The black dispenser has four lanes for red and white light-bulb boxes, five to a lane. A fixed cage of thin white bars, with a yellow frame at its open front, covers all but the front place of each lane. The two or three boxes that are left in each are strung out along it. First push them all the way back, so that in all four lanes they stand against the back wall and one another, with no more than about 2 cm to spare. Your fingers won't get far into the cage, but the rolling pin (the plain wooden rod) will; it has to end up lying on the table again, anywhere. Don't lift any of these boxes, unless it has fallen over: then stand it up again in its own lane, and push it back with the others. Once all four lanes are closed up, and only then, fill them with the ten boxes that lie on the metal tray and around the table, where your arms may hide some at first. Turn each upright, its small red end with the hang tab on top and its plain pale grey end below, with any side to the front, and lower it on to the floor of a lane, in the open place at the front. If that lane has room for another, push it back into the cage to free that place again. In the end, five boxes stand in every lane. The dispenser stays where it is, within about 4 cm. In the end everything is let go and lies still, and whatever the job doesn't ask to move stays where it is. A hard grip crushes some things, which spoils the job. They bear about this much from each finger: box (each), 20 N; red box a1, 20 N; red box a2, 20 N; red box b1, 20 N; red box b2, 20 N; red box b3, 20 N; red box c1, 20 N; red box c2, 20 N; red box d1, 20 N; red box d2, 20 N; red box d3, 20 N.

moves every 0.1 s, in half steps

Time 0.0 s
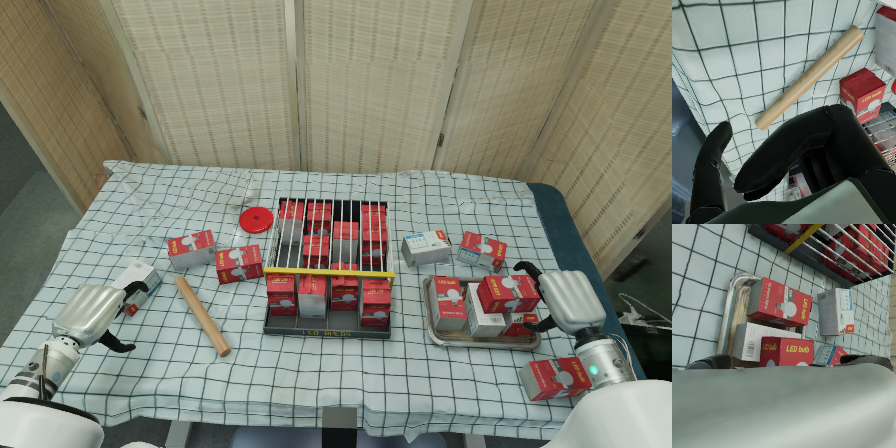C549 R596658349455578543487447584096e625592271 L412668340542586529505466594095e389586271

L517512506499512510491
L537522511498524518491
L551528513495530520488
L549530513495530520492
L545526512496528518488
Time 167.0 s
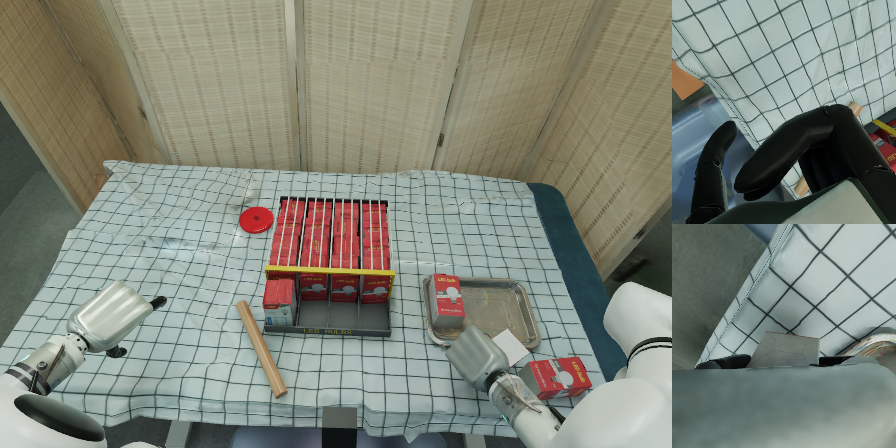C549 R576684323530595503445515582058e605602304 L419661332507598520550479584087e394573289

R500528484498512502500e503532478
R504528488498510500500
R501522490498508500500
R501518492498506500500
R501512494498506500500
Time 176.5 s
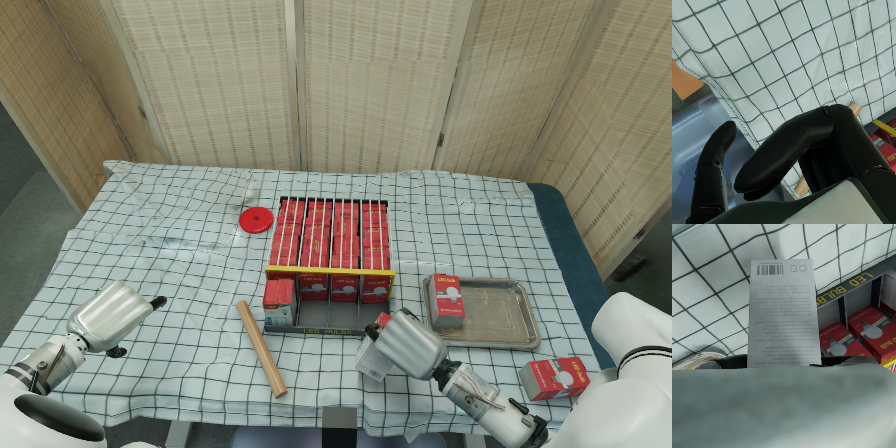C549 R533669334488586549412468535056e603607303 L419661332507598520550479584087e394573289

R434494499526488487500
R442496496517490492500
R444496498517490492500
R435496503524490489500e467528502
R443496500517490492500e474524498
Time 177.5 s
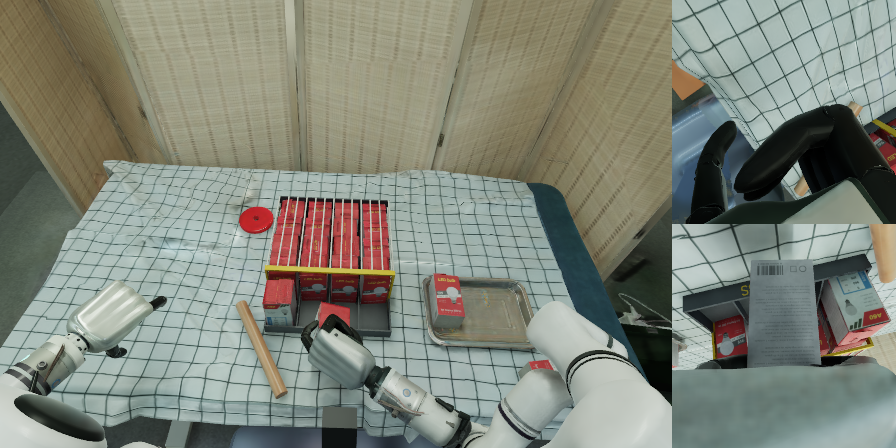C549 R504667336493563578403479508056e587618305 L419661332507598520550479584087e394573289

R446502511519490491500
R470502528511494493500
R481504550506498497500
R493502564506500497500
R499502563
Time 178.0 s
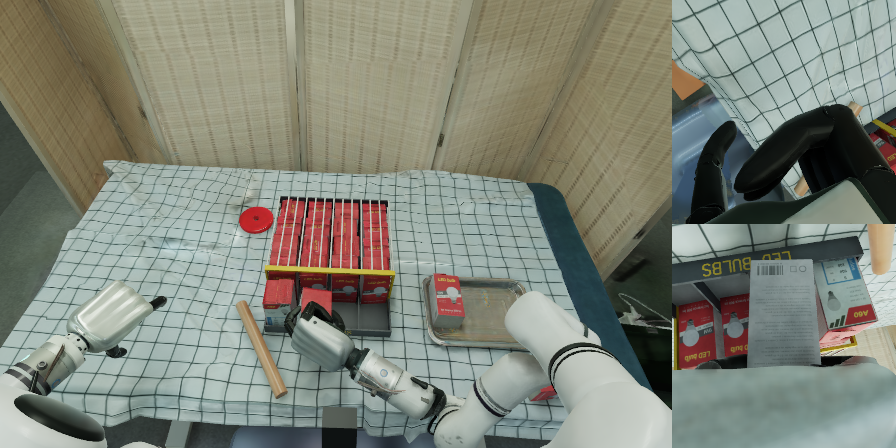C549 R497668346492557582402482503056e580617309 L419661332507598520550479584087e394573289

R504504561
R504504557
R503502537
R501514518e501510492
R501526508e498520486
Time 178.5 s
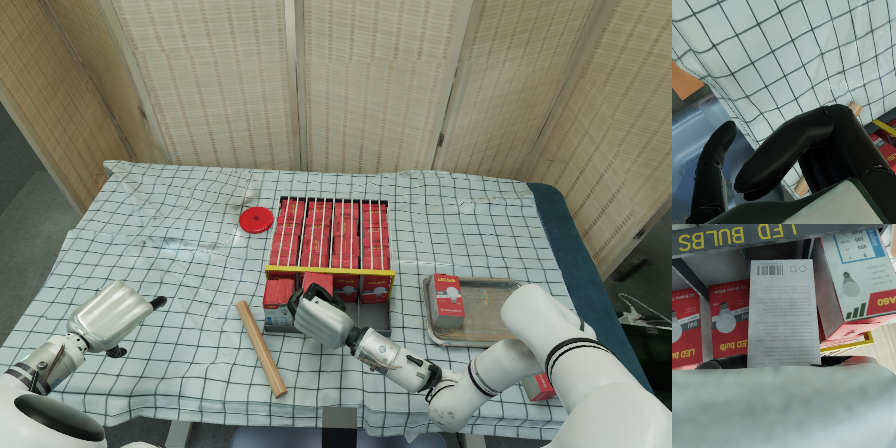C549 R498670355492556582402483503056e579616310 L419661332507598520550479584087e394573289

R502522502
R500516500
R500518498
R500516500
R500514500
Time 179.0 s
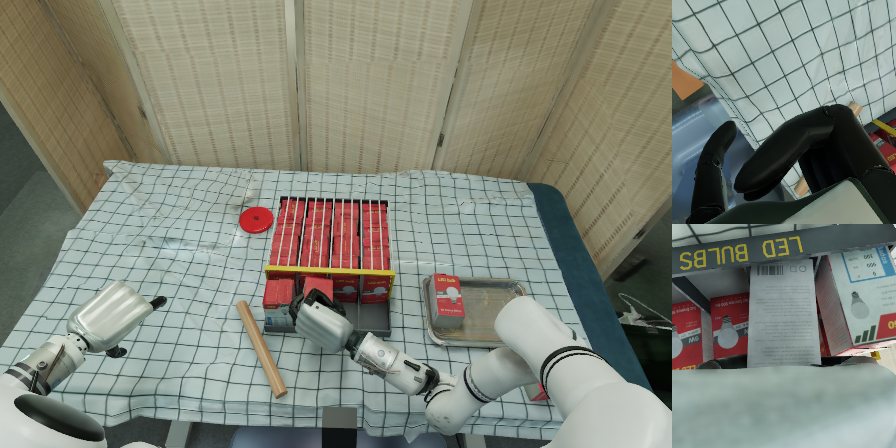C549 R498675356493556582401483503056e577620308 L419661332507598520550479584087e394573289

R500512500
R500514498
R500514498
R500508498
R500504498
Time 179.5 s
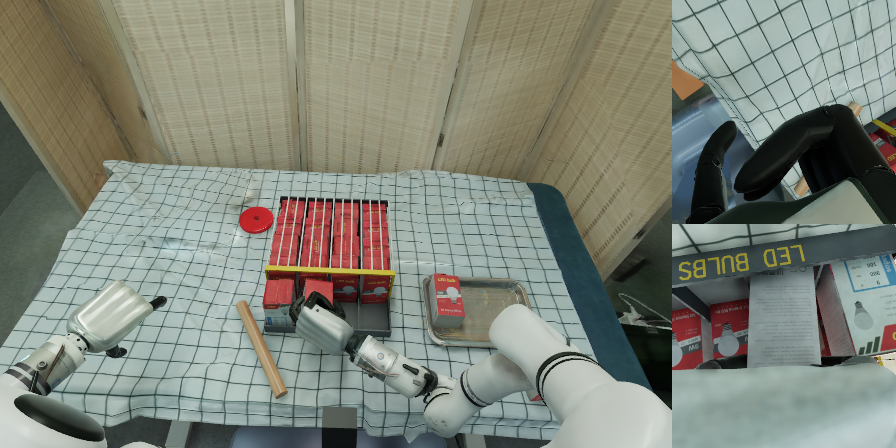C549 R498677356492556583402483503056e576622306 L419661332507598520550479584087e394573289

R500504498
R500504498
R500504498
R500504498
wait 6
R500502500498500500515
R500502500498500500515
R500502500498500500508
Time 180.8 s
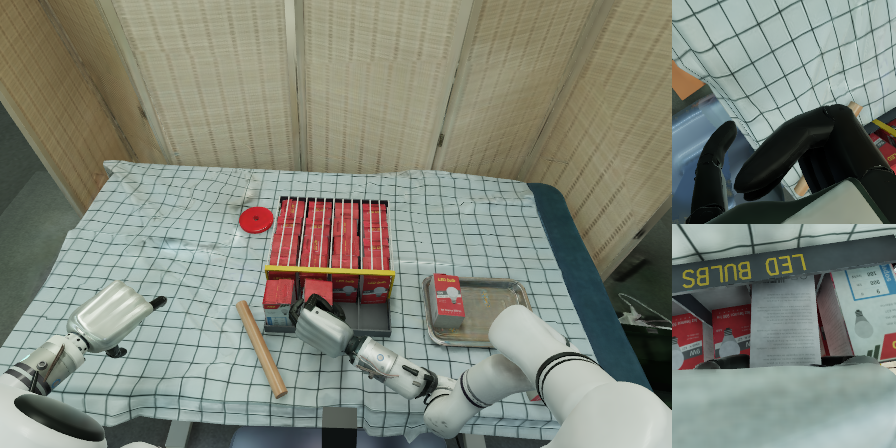C549 R498678355493557582401483503059e576622306 L419661332507598520550479584087e394573289

R501492504
R501492504
R499494504
R503474494
R508452485
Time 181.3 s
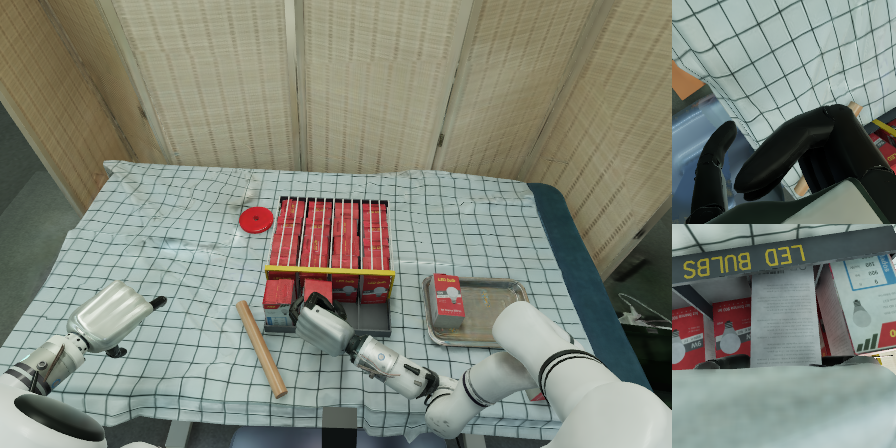C549 R498675354493556582401483503060e578620307 L419661332507598520550479584087e394573289

R533452482493504507505
R555464485484508514505
R554478489486508510500
R556486490486510512505
R566490487482512514505
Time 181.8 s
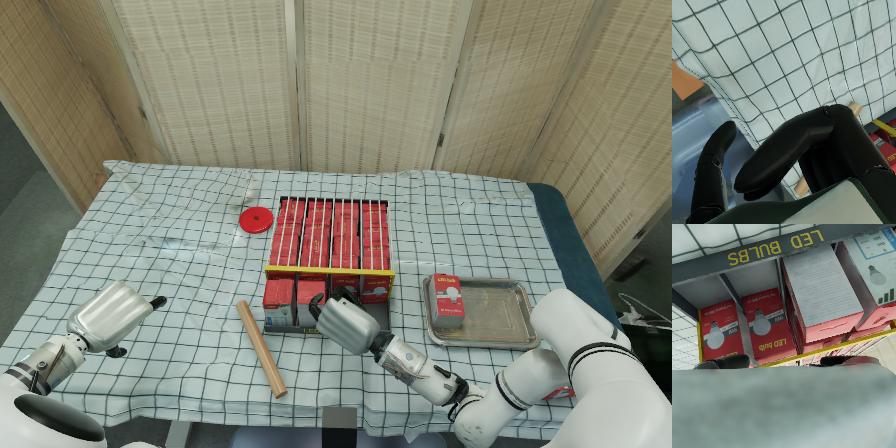C549 R511668351492565575404474512063e589614307 L419661332507598520550479584088e394573289

R566490489482512514500
R566492489482512514506
R570496488482512514506
R568498489484510512505
R568498491484512512506
